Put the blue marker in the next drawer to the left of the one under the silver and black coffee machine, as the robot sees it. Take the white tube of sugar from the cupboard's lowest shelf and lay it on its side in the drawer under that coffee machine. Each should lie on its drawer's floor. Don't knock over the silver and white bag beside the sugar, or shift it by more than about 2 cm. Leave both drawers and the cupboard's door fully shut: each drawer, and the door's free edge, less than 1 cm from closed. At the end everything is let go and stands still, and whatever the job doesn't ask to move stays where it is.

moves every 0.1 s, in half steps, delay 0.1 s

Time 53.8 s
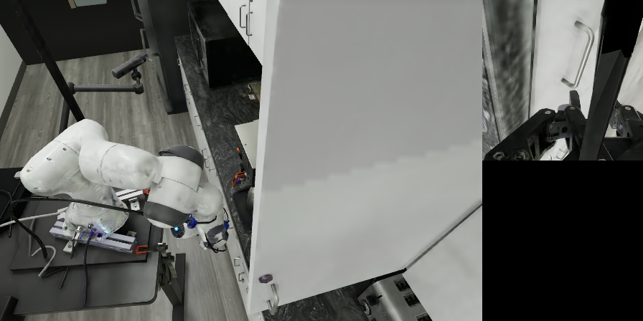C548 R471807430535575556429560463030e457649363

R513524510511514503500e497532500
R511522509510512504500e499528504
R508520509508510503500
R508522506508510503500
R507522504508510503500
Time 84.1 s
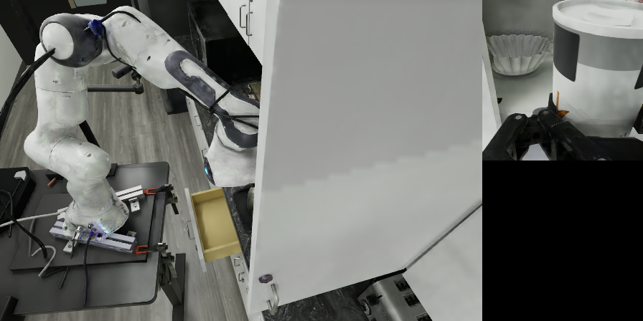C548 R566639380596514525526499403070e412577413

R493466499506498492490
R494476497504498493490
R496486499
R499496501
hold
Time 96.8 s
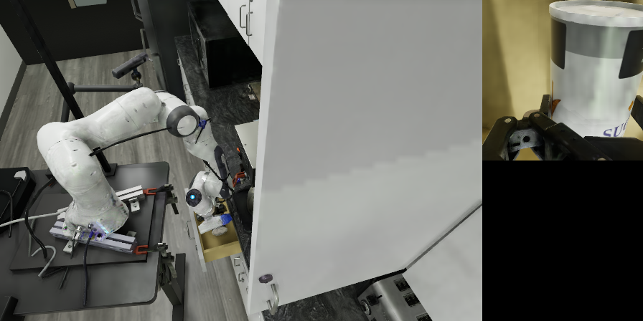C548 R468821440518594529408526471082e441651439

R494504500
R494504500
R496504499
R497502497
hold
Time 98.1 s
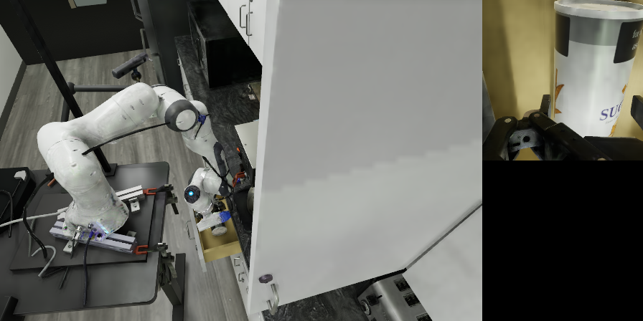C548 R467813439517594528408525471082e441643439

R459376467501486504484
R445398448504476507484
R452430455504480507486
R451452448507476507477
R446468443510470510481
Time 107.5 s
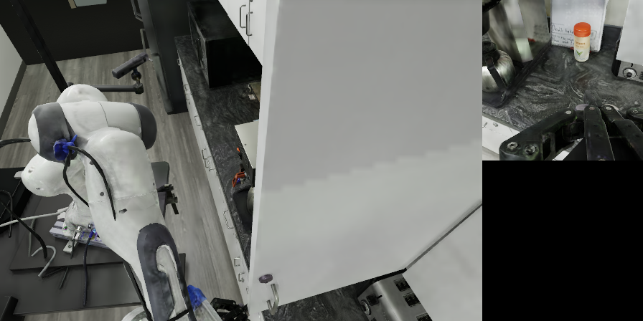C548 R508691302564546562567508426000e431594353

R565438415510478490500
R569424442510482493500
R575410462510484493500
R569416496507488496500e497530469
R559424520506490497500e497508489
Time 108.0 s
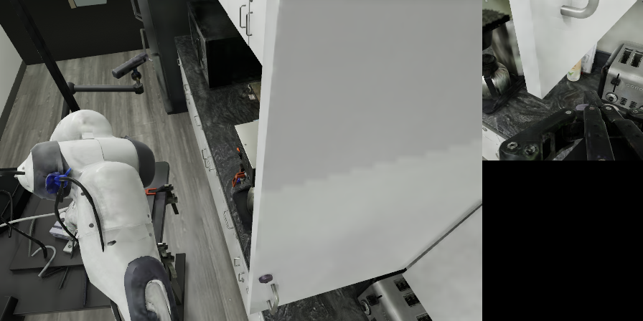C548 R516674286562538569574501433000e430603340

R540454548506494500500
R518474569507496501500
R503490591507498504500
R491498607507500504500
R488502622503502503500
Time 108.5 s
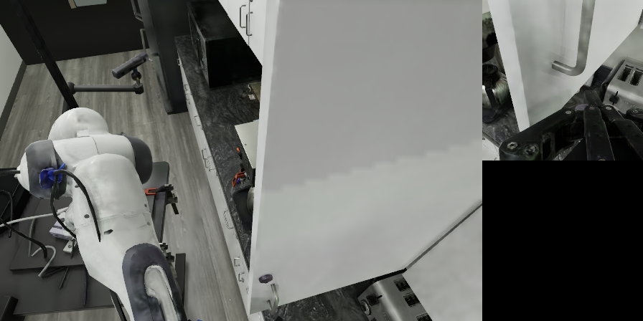C548 R520666291560536572577499436000e429601342

R487504626501506501500
R486504619501506501500
R486504630503504500500
R486504636503504500500
R488504636501504501500
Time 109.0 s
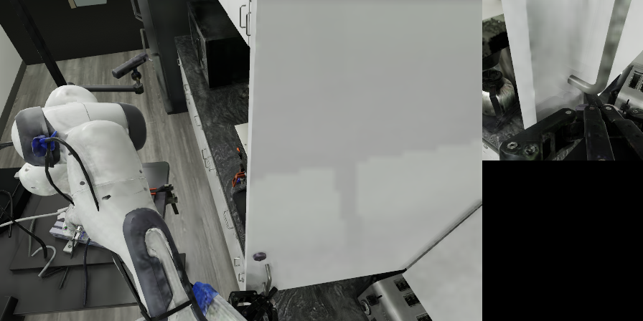C548 R519666305562536570576497435000e426590352

R490504640501504501500
R494504641500504500500
R496504637
R500504639503504500500
R503504639503504500500
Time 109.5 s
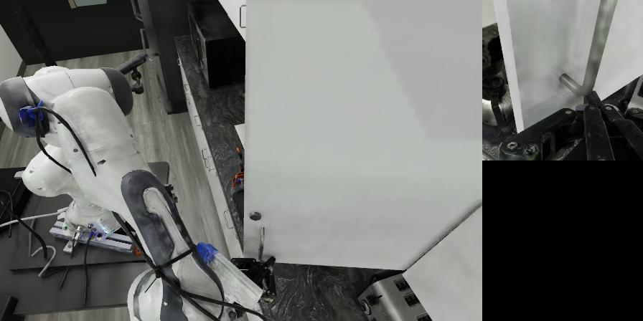C548 R519666323564537568574494433000e420580363

R507504632503506500500
R512502632503506497500
R517502633503506497500
R518502626504506499500
R524502626504506499500
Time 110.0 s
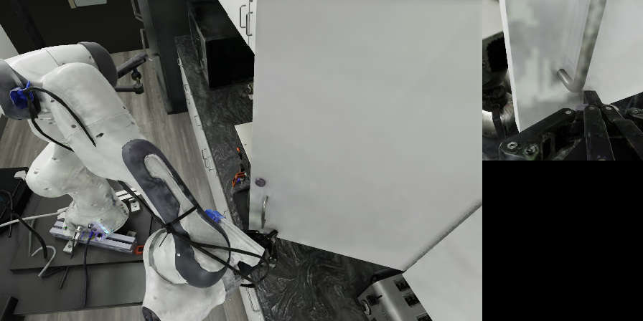C548 R523666340566537566573491432000e413574370

R527502626504506499500
R528504622504506499500
R534504619504504499500
R537504619503504497500
R537504610
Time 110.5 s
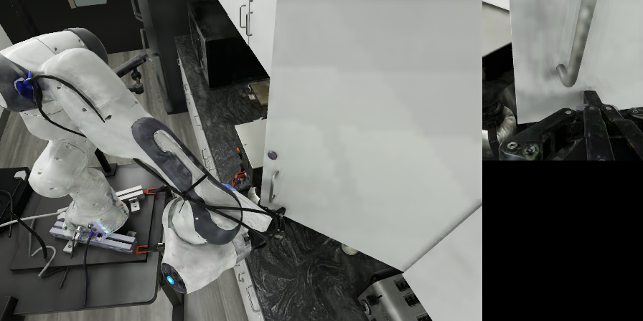C548 R530666357568536564571488431000e409571375

R542506610503506500500
R545506608503506500500
R544506603
R549508600501504501500
R558508598500504500500
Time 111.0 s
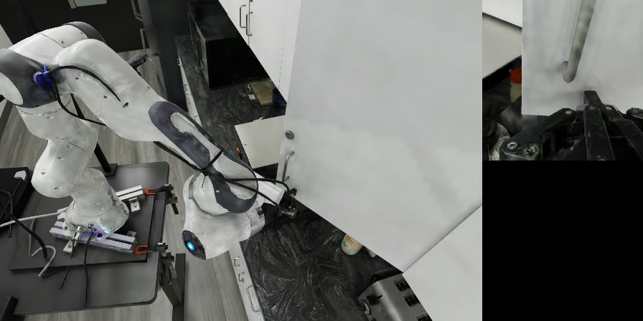C548 R539665372570535562569485430000e410571379

R563510589
R572514586500506500500
R580516589
R589516592501504501500
R600516598500504500500
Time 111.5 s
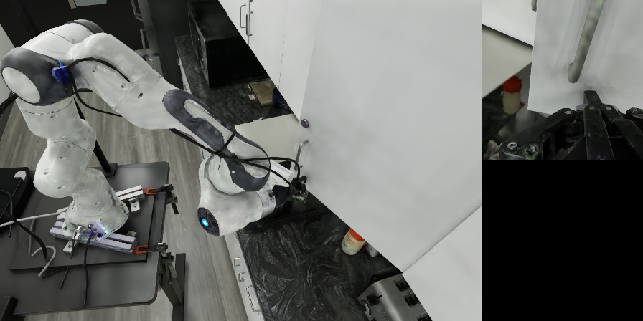C548 R548664382573534559567482428000e413572383

R596520588
R585524574e559534523
R564528552501504504500e549528516
R552528538501506504500
R544528527503508506500
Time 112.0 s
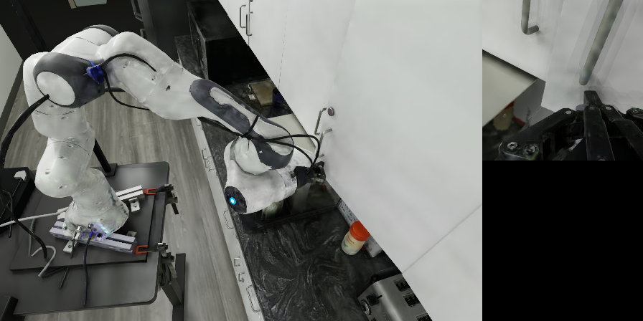C548 R562663394574533559567478429000e421576386

R538526524503508506500
R534526526503506506500
R531526526503506506500
R527526524504506507500
R525528526504506507500
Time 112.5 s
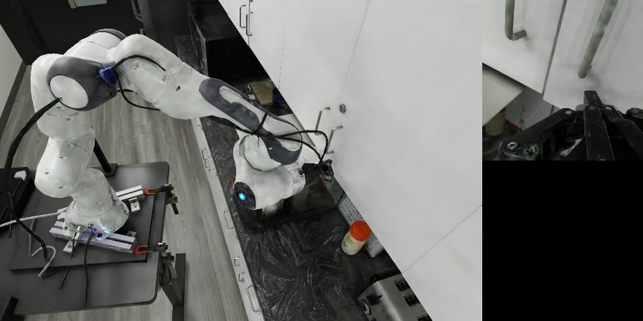C548 R568663396575533558566477428000e424579387

R524528527504506507500
R521528527504506507500
R516528524504506507500
R511528523504506507500
R507526521504504507500
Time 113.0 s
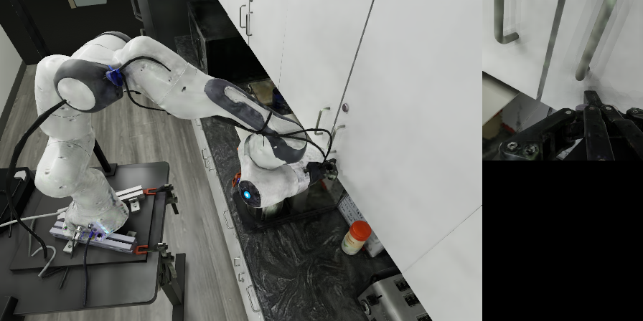C548 R571663397575533557565476428000e426580388

R506526523504504507500
R504526521504504507500
R504526521504504507500
R504526521504504507500
R506520520504502507500
R506516520503502506500
R507512518
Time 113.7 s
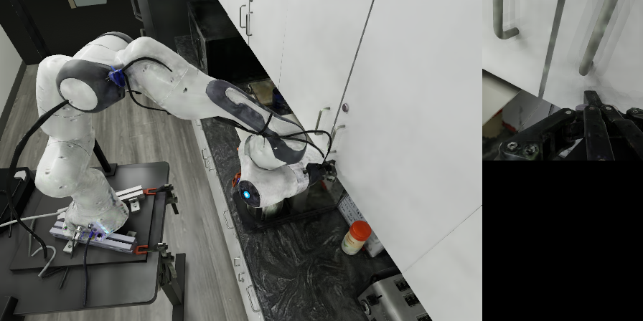C548 R571665398576533556564478427000e427580388

R507508516
R500500500500500500500
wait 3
R489498500
R477496497
R451492498499498499500
R422488498496496499500
R395484505490490496500
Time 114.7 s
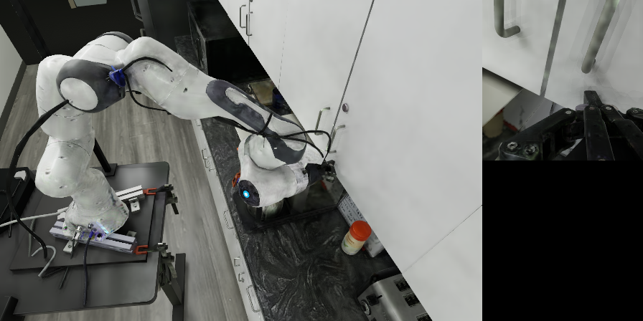C548 R570666398575534556564478427000e426580388

R377478513486484494500
R385480515486484494500
R381484528480476494500
R378490539473470493500
R397494535477474494500
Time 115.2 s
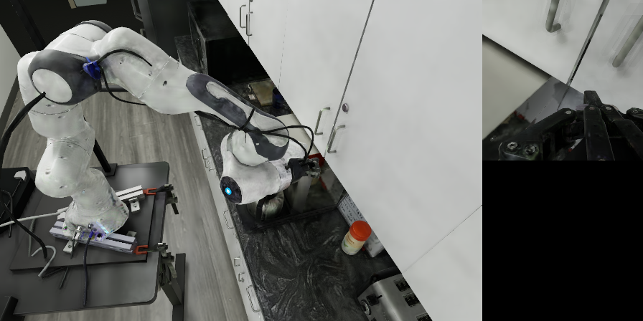C548 R557664399572537559569470434000e417574387

R395494539475472491500
R390498542470468490500
R404500534476474493500
R398500537475472491500
R391500538470470490500
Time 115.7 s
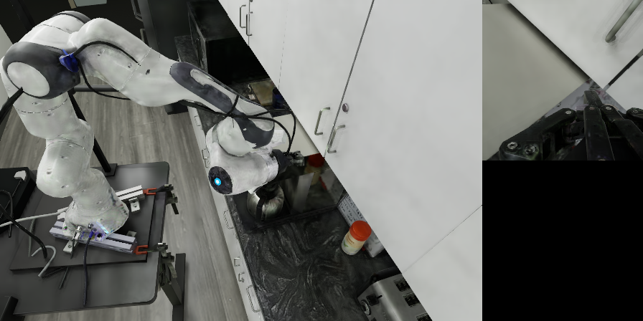C548 R544664406564543564576458451000e408570387

R404500531476474493500
R398498537473472493500
R391500538470468490500
R405500532475474491500
R397500535475472491500
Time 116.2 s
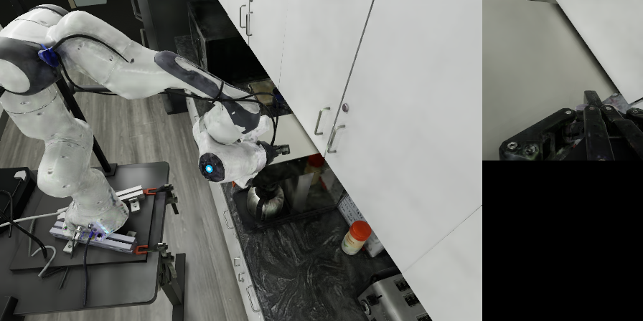C548 R532664413556551566580447472000e399567387

R391502538470468490500
R404502531475474491500
R398502534472472491500
R391504535470468490500
R404504528476472493500
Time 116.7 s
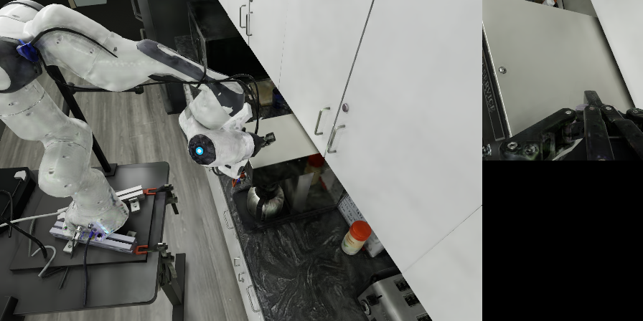C548 R521664419549559565580441494000e389565386

R400506532475470491500
R394510535470468490500
R411510527476474490500
R408516535476470490500
R405520541472464489500
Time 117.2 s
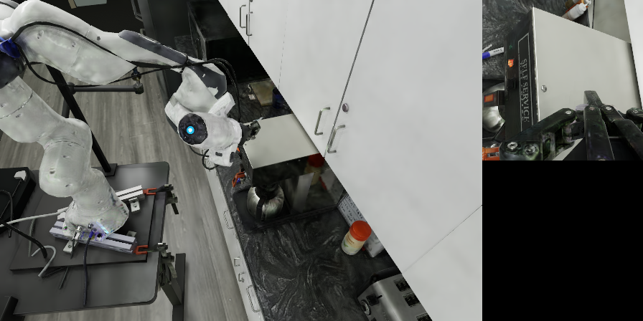C548 R509664427541566563576437516000e380565386

R404530551469458489514
R404536559467456487505
R405538561466454486500
R407542559466454486500
R409542556468454484505
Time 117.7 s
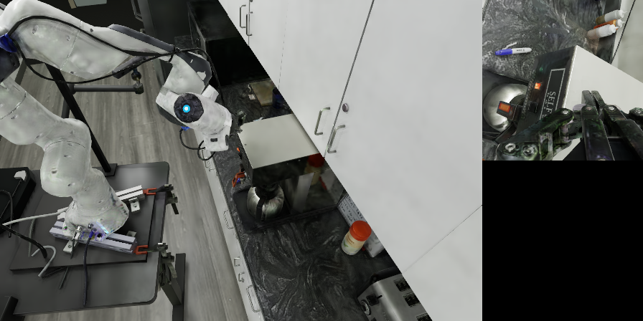C548 R497668439532574559564438544005e375565386

R411542555468452484505
R412542551468452484506
R414540549466452486500
R415540548466454486500
R416542547466454486500
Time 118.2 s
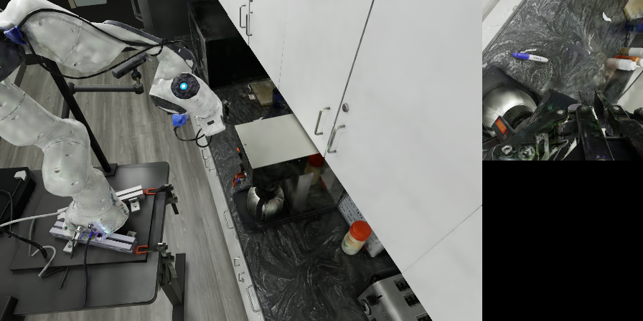C548 R485675453523583551543444571012e373565388

R416542547467454487505
R419544547467456487505
R424546545467456487506
R426548545465458487500
R428550544465458487505
